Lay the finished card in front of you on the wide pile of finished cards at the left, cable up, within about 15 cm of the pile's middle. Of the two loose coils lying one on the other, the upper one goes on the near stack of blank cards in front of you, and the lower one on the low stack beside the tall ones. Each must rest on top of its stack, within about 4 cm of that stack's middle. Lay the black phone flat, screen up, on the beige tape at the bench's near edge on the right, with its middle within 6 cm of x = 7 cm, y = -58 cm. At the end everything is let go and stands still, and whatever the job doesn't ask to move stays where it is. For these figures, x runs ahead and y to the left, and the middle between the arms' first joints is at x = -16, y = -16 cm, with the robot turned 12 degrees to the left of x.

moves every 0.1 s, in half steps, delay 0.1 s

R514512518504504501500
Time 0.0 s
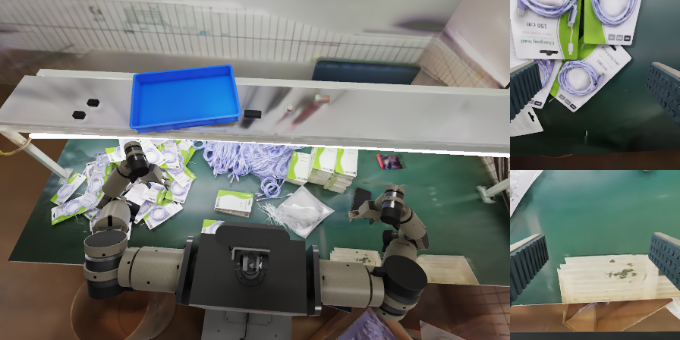C561 R616775338500600501599500489076e651741309 L393773379500600499599499488076e360737348

R528524535509510502500
R541538550510516504500
R550546564513518503500e527506454
R553550563513518503500e523506456
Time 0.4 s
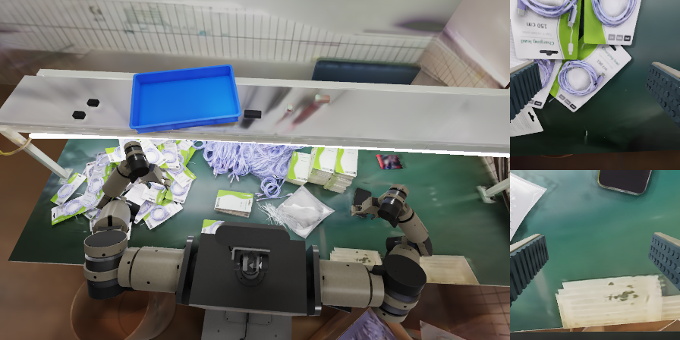C561 R624783351498599510597504478076e654743303 L393773379500600499599499488076e360737348

R556550566513520503500
R553552566513520503500
R550552564513518503500
R540550554509512505500
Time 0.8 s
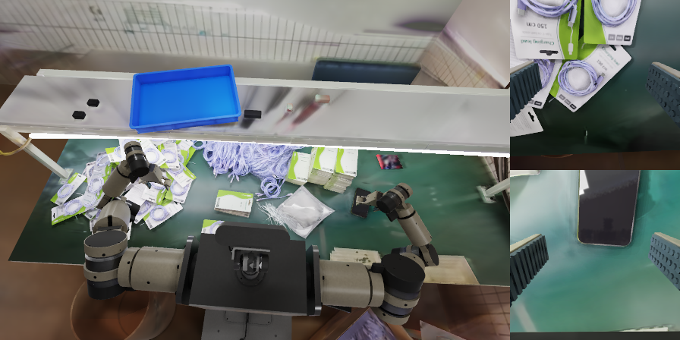C561 R635793364497598520593510466076e657745296 L393773379500600499599499488076e360737348

R530546545506508505500
R522540536503504505500
R516538527502500507500
R506520514
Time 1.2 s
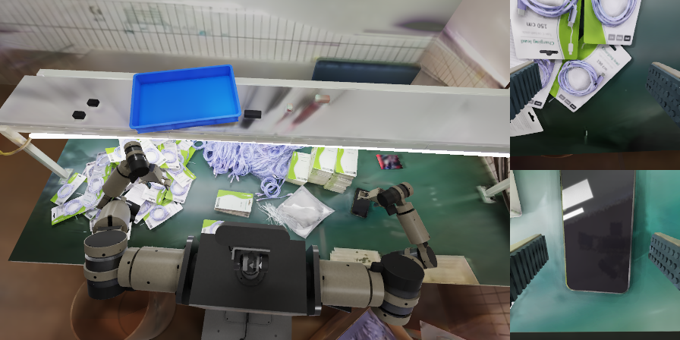C561 R642804375493596525591516462076e656747295 L393773379500600499599499488076e360737348

hold
hold
hold
R501520499
R503542497500502500500
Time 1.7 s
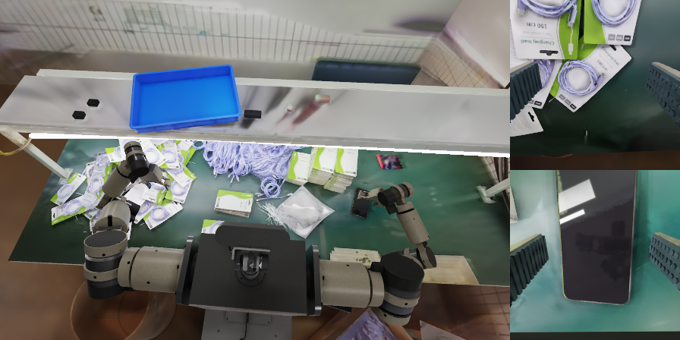C561 R642806375493596526591517462076e656748295 L393773379500600499599499488076e360737348

R499538499
R492528500
R492520500
R493514502
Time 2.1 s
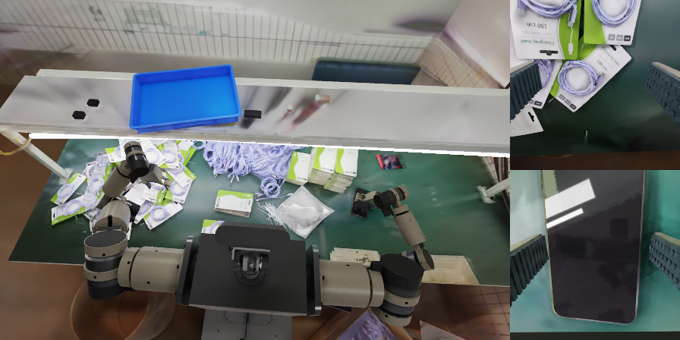C561 R641813375493596526591517461076e654750293 L393773379500600499599499488076e360737348

R495508503
R496506502
R496506502
R496506502
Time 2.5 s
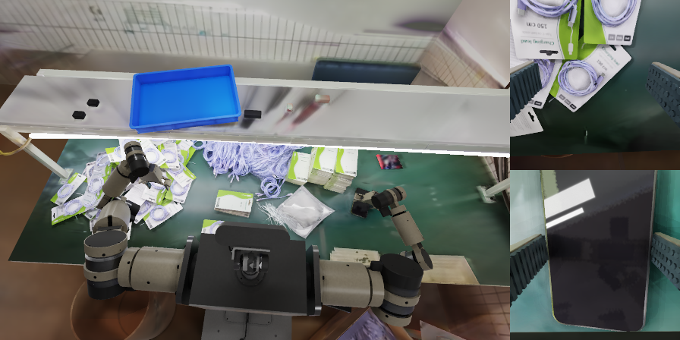C561 R640814376493596525590517461077e654751294 L393773379500600499599499488076e360737348

R497504500
hold
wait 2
R499502501498500496506
R497504500
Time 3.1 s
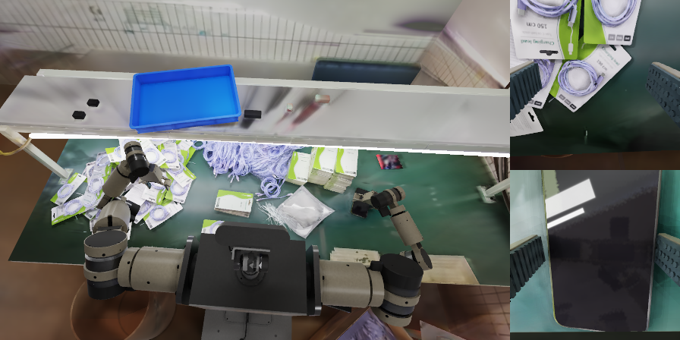C561 R640815376495597525591515460080e653751294 L393773379500600499599499488076e360737348

R497504500497500495500
R496504502497500492500
R496504502497500495500
R497504500497500495500
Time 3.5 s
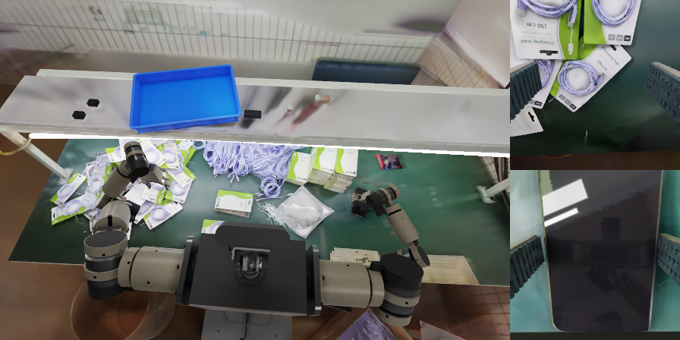C561 R639815376500597523591510460081e651751296 L393773379500600499599499488076e360737348

R496502502498500493500
R496504502497500495500
R497504500497500495500
R497502500498500493500
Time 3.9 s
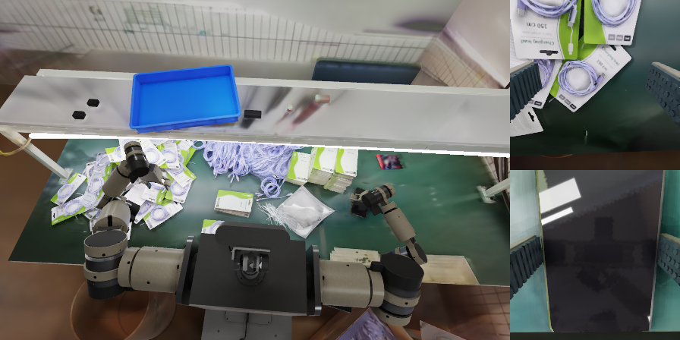C561 R639816376505598521592504460082e650751299 L393773379500600499599499488076e360737348

R497500500498500496490
R497496500
R499486501499500499489
R499480501500500497490
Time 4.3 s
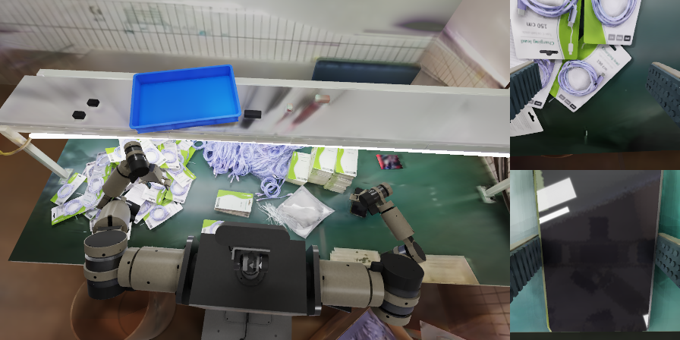C561 R639815376507598519592501460079e649751300 L393773379500600499599499488076e360737348

R500476500500500497491
R500472500499500499491
R500482503
R500496503
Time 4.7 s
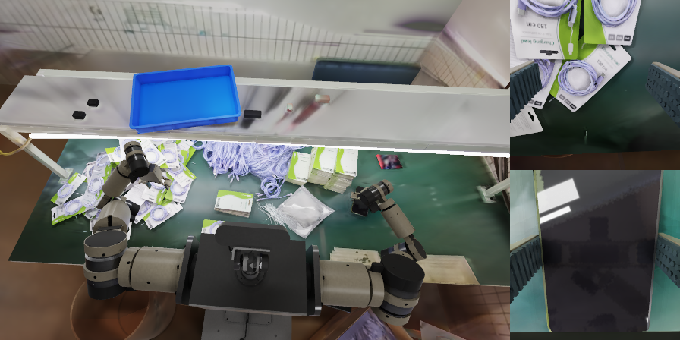C561 R639810376508598519592500460079e649750302 L393773379500600499599499488076e360737348

hold
hold
R493492475500516500490
R483484450500530500490
R474484426500542500490
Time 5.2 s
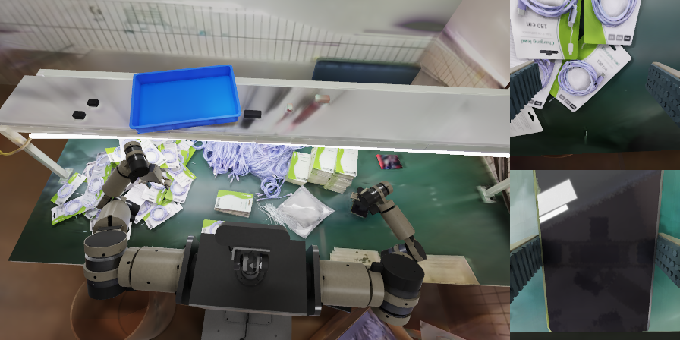C561 R637809370510598518586500449079e649752300 L393773379500600499599499488076e360737348

R469482408500554500490
R471488415500558500490
R473494428500560500490
R473498434500560500490
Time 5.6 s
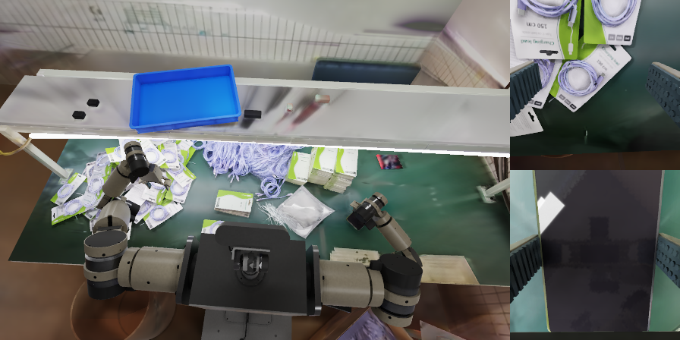C561 R631806352518598511554499416079e645758295 L393773379500600499599499488076e360737348

R475502438500560500490
R475504438499562501490
R475506438499562501490
R477506439500560500490
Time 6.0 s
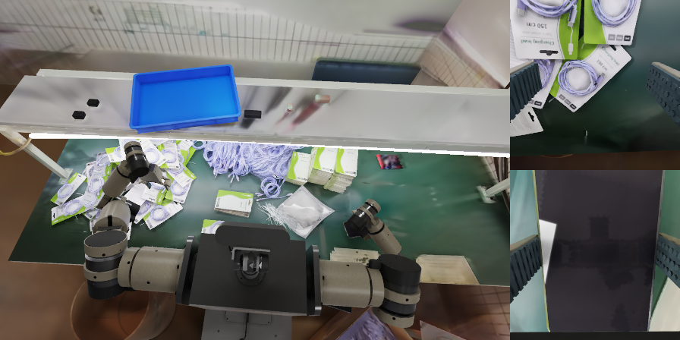C561 R627806339521598502513499401079e638764293 L393773379500600499599499488076e360737348

R475506438500560500490e478520483
R475506438499562501490e482516481
R479504436500562500490
R476506436500562500490
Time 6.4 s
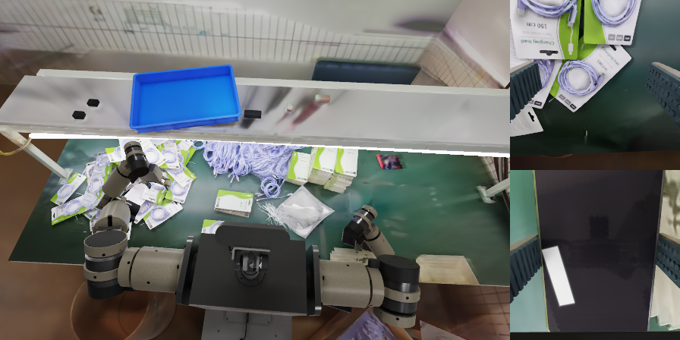C561 R621807323519598490459499409079e633769289 L393773379500600499599499488076e360737348

R478506438499562501490
R483508447500556500490
R485510454500550500490
R486518461496526504509e522496469
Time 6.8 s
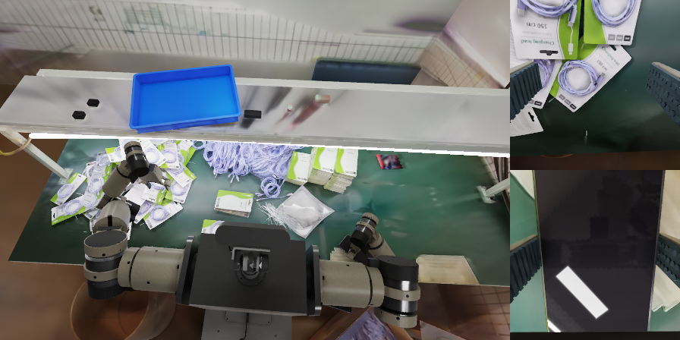C561 R617809311512598483423498436079e635770283 L393773379500600499599499488076e360737348

R491526468492504509500e536486468
R500516482493502505500
R501504496
hold
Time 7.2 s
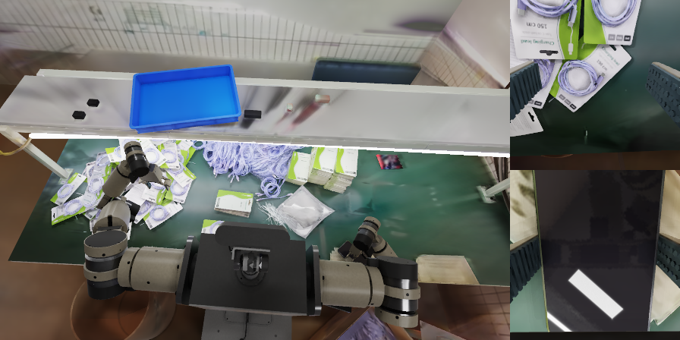C561 R615812307508597479422493438079e638769278 L393773379500600499599499488076e360737348

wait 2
R499506499
R496512496
R497510495e522486493
R498506496e528482498
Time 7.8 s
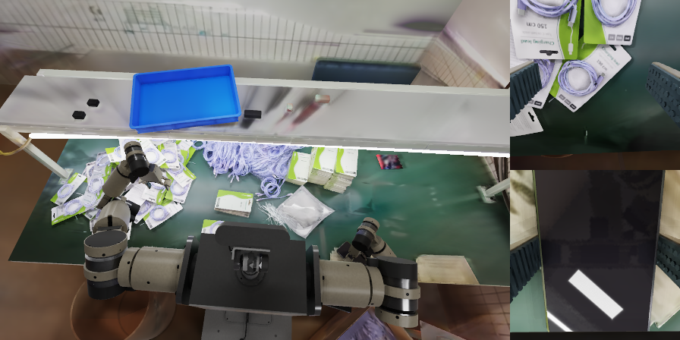C561 R614814306507598479422492438079e639768278 L393773379500600499599499488076e360737348

R500504497
R497504497
hold
Re511492499
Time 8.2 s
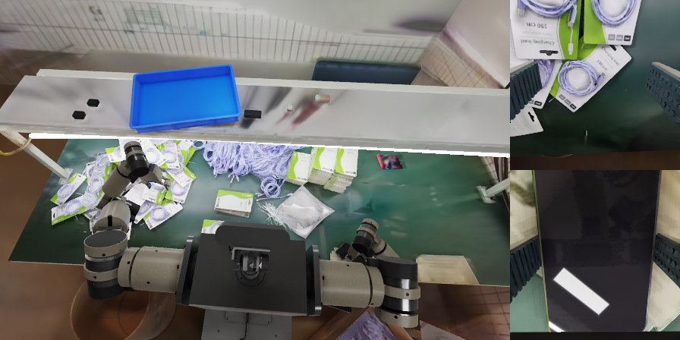C561 R614815306508598479421493438079e642767277 L393773379500600499599499488076e360737348

Re511492499
hold
hold
hold
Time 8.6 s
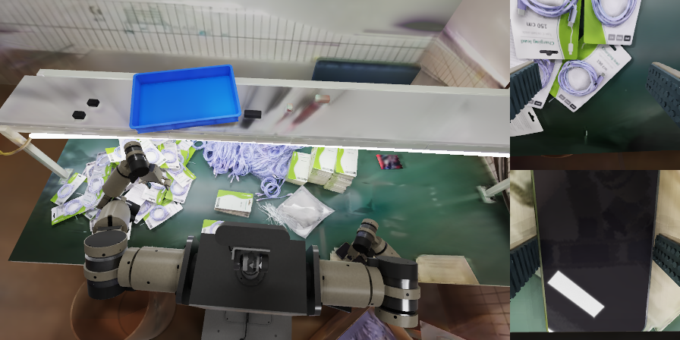C561 R614815306508597479421493438080e643766278 L393773379500600499599499488076e360737348

R499500499500500503500
R499498499498500506500
R499496499493498507500
R499496499493498507500e522484509
R499496499493500507500e526480507
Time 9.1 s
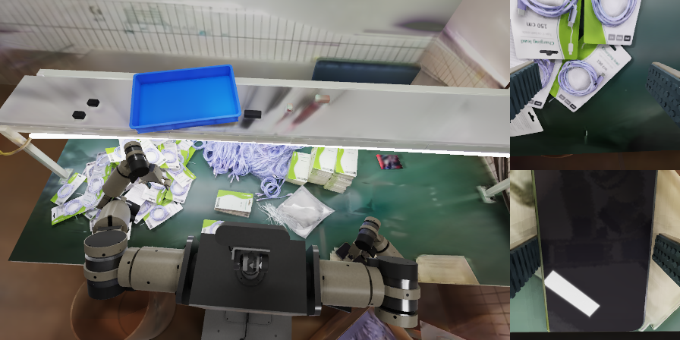C561 R614814305503597476422487439081e644765278 L393773379500600499599499488076e360737348

R501496499493500507500
R503492503
R504490504
R507484507
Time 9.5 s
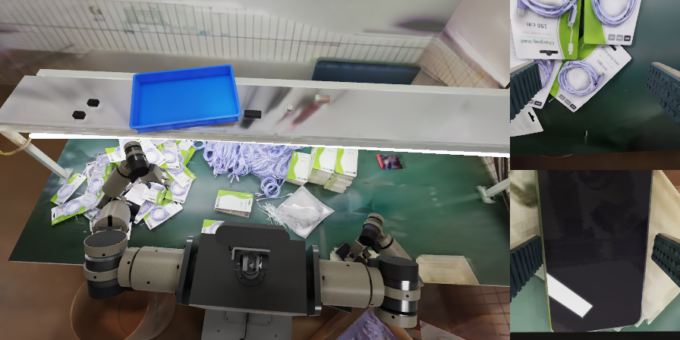C561 R614813306499596473423482439078e648762280 L393773379500600499599499488076e360737348

R509476508e522476517
R508468518e524470530
R511464526
R510456533503500497500
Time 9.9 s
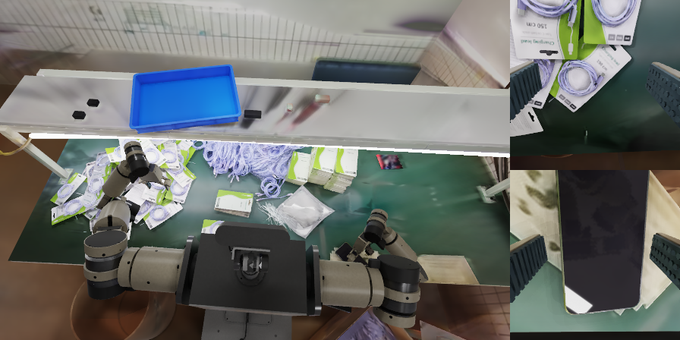C561 R616806309499596472423482439078e651757286 L393773379500600499599499488076e360737348

R511448539
R508456534503500500500e524454543
R506466527e532448531
R509482514
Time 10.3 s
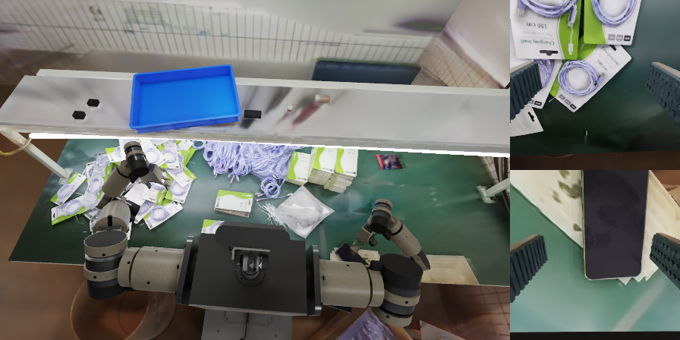C561 R618796316500597474423484438078e653752294 L393773379500600499599499488076e360737348

R502496504
hold
hold
L524502500504508498500
L548506497507514498500
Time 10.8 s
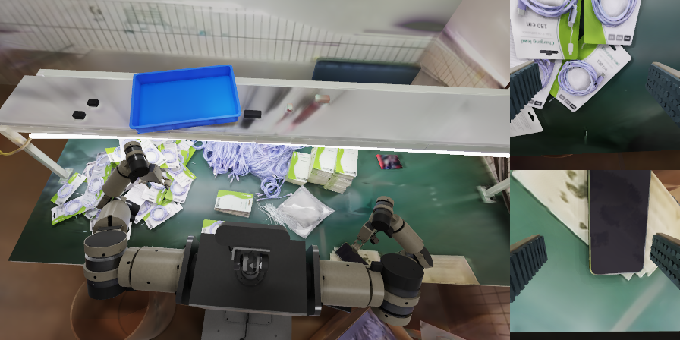C561 R618796316500597474423484439078e654750295 L394773379501600499599499487076e360737348

L573510496511524497492e509494511
L597512496514530494492e511488512
L600514496515532495488
L607514497515534495493
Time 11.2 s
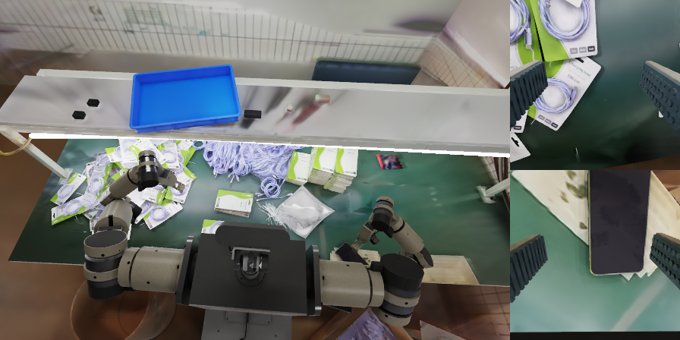C561 R618796316500597474423484439078e654750295 L415776378506599510594498465067e366737351

L610514496515536495490
L609514501518536495494e542496516
L608516508515530492491e556516507
L608516511512526489495
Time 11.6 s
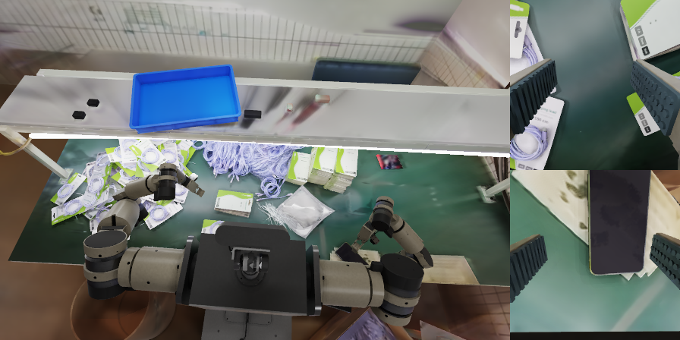C561 R618796316500597474423484439078e654750295 L440779379515597520581499442056e377739353

L608518513511524488492
L606518519509522490495e571536486
L605518524509520490493e577542480
L609520522509520487495
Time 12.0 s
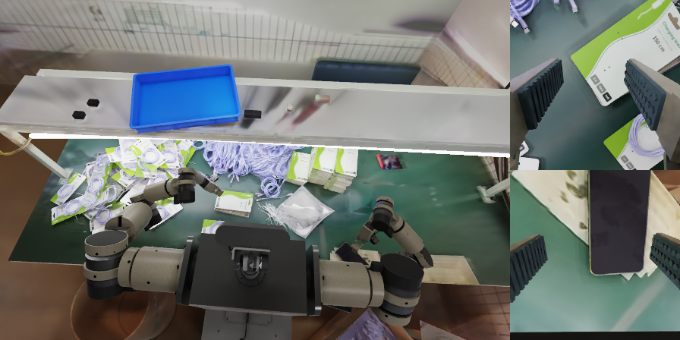C561 R618796316500597474423484439078e654750295 L464783384528593524570498428047e392745352

L606520525511520488493
L605520526509520490495e564522479
L605520526509520490493e571524472
L606520522509520487495
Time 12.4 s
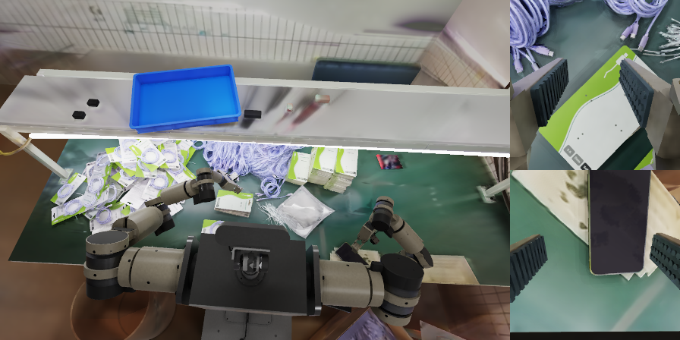C561 R618796316500597474423484439078e654750295 L486787389539588526559498419040e403748349

L603518525509520487493
L602518527509520490495e560494484
L584526523507514493495e557498481
L566534516504508493500
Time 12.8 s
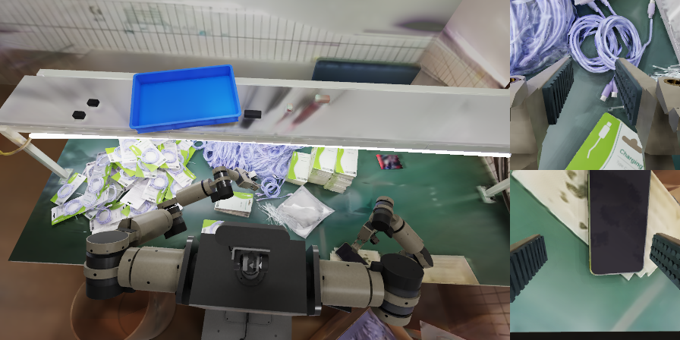C561 R618796316500597474423484439078e654750295 L510792396551582526545500411032e416748345

L545536513503504497500
L529536512
L514518505
L503502500
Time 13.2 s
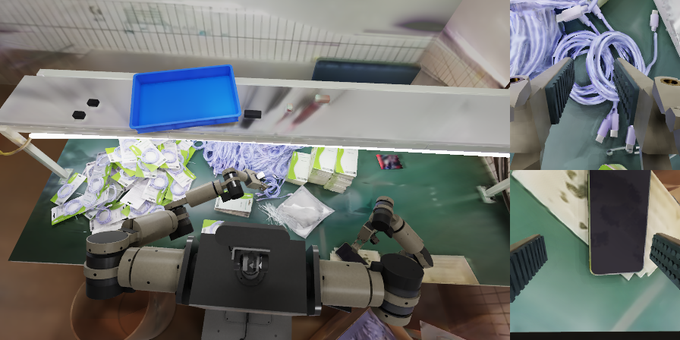C561 R618796316500597474423484439078e654750295 L518798398553581526543500410031e422746343

hold
hold
hold
L509518508
L521534516
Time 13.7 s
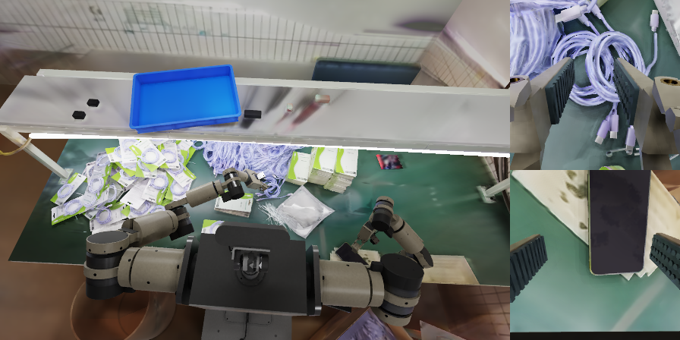C561 R618796316500597474423484439078e654750295 L519800399553581526543500410031e424745343

L521534513
L518528510
L515522508
L510516504
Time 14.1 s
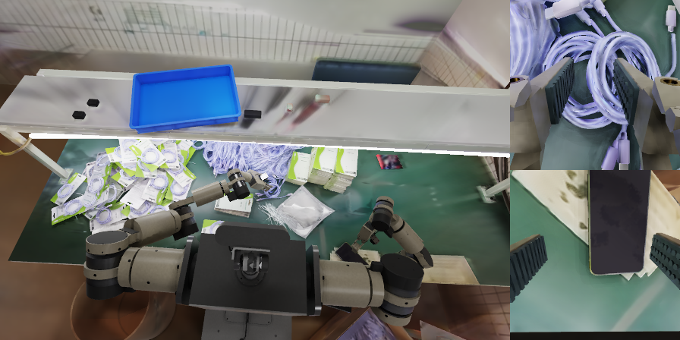C561 R618796316500597474423484439078e654750295 L523807402553581526543500410031e428743343

L504506501500502500469
L501500501500502500469
L500500500500500500482
L500500500500500500490
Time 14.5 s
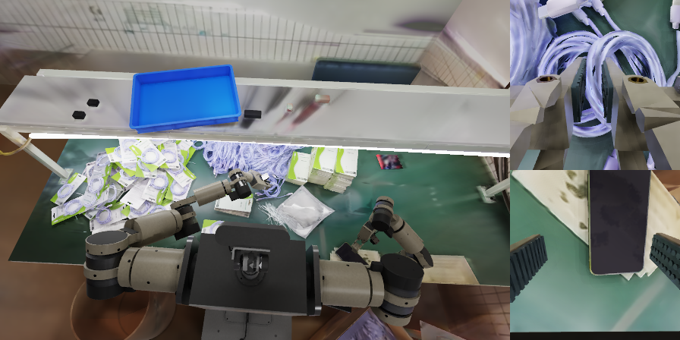C561 R618796316500597474423484439078e654750295 L524807402553581525542500409011e430741343

L500502500500500500490
L500500500500500500490
L499484499
L499468499
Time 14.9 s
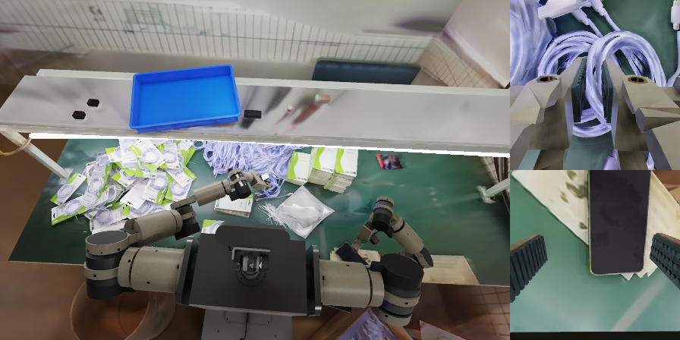C561 R618796316500597474423484439078e654750295 L523806402553581525543500409011e429741343

L497460500
L497456500
L497462500
L499468499
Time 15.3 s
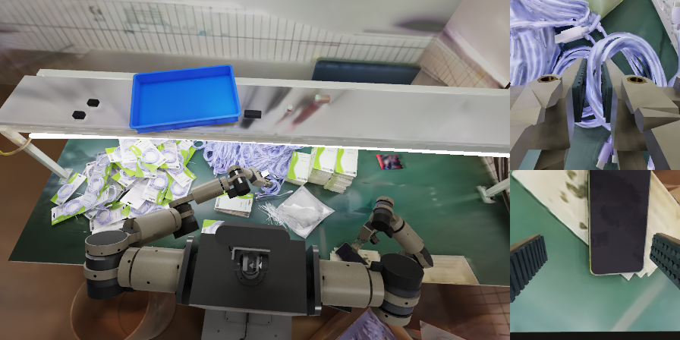C561 R618796316500597474423484439078e654750295 L523797401553581525542500409010e428740344

L500482500
L500496500
hold
hold
